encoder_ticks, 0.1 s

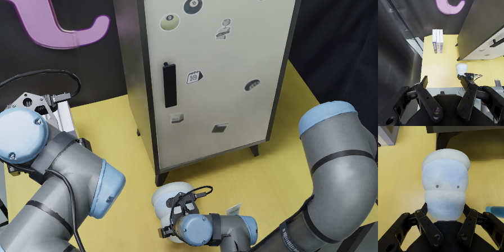R joints -16 -135 -110 -17 61 74, 411 145 53, 49 -2 -87, -4 -100 0, 87. L joints -46 -54 -111 -84 69 40, 379 412 570, 48 -3 -88, -1 -100 3, 88. Camera -190 322 1307, 60 -20 -77, -32 -95 0
1871,512,797,1850,2742,2890,87,1527,1434,782,1088,2836,2499,88

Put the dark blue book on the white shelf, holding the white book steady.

1872,531,792,1835,2742,2891,88,1527,1434,782,1088,2836,2499,88
